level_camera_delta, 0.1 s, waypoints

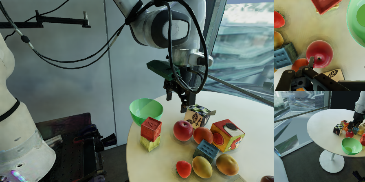R 154 291 411, 1 100 -6, -35 6 93, 87. Camera 429, 1 48 87, 100 -2 0

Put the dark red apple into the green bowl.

R524504488505498501501
